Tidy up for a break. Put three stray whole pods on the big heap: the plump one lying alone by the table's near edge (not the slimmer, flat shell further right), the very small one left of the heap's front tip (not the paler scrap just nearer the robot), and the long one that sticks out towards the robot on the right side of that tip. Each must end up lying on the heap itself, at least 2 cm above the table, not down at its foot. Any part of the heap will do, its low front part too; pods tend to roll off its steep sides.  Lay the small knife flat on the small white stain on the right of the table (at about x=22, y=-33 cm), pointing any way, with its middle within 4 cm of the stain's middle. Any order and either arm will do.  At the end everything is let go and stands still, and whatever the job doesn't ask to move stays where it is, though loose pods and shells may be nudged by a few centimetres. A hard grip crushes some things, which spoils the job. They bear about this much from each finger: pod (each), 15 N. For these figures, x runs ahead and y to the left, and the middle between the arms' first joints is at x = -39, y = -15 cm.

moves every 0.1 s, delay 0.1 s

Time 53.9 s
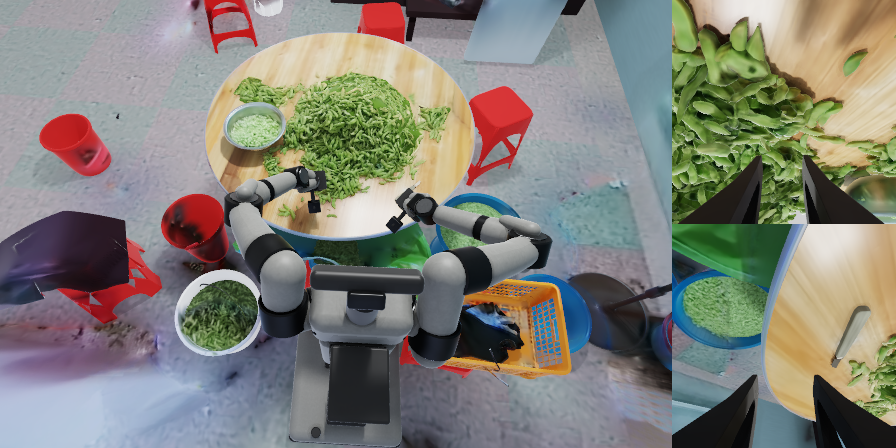C563 R567778413525591533430493571034e605685336 L475785442501587548401506490025e445687357

L478518486496508502500
L482516488496506502500
L487516491497505503500
L493515494497505502500
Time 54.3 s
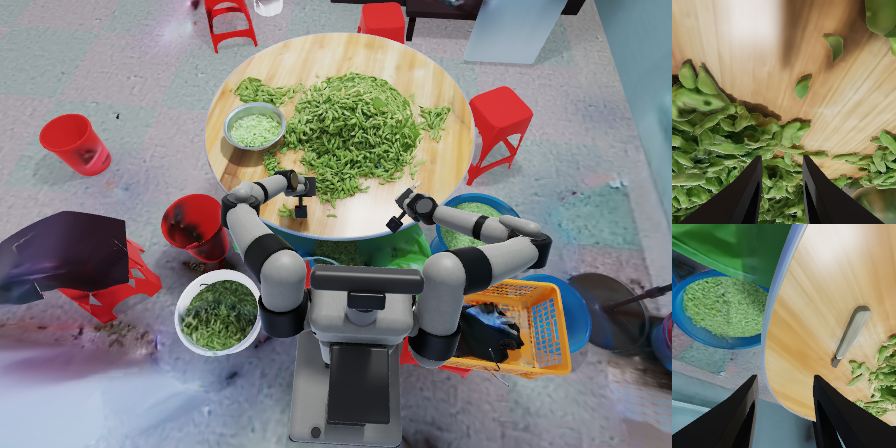C563 R567778413525591533430493571034e605685336 L468790439503589545400503500025e444688357

L496514496497505502500
L501512496498505501500
L502510497498504501500
L500508498498503501500
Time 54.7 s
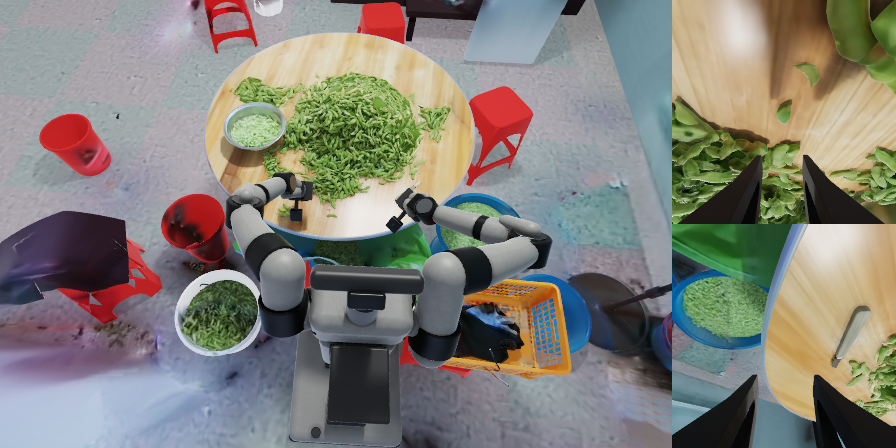C563 R567778413525591533430493571034e605685336 L466794438503590543400501506025e446691357

L499507499
L500506499499503500500
L500506498499503500500
L500506498
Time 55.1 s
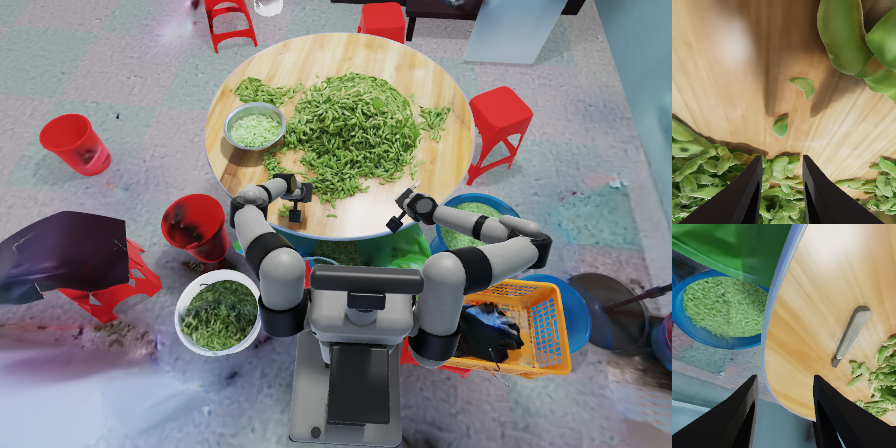C563 R567778413525591533430493571034e605685336 L465797437504591541400500509025e448692358

L501504499
L501502500
hold
hold
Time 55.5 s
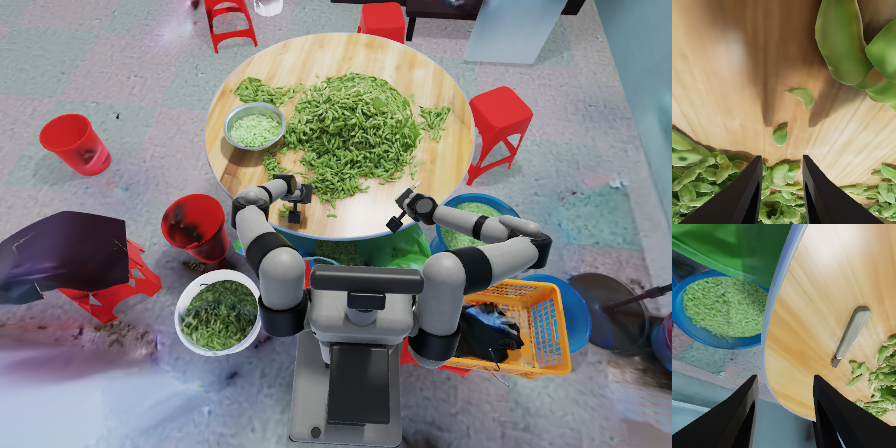C563 R567778413525591533430493571034e605685336 L465798437504591541400500510025e448693358

hold
hold
L501502499
L502504499
L501504499
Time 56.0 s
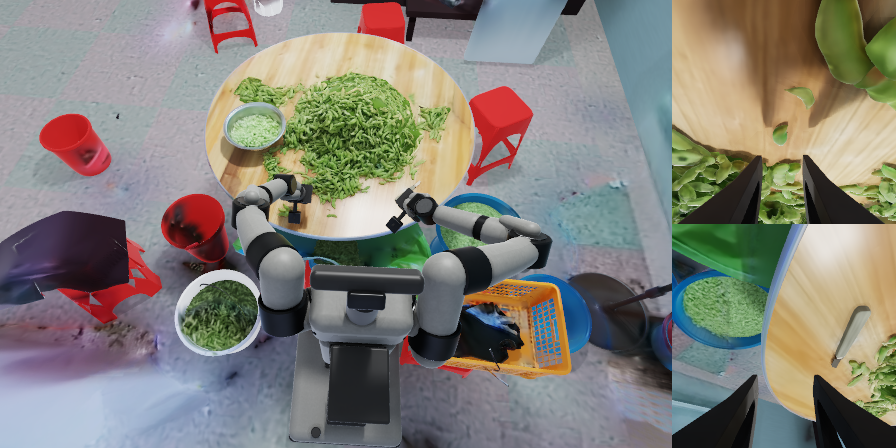C563 R567778413525591533430493571035e605685336 L465798437504591541400500510025e448693358

L501504499
L501504500
L501503501
L501503501
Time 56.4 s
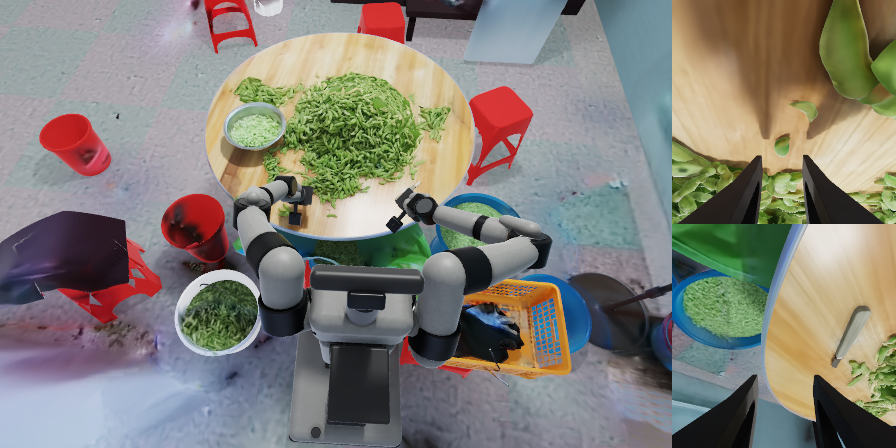C563 R567778413525591533430493571035e605685336 L465800436504592540401500510025e449694358

L501503501
L500505501
L501506501
L501505501
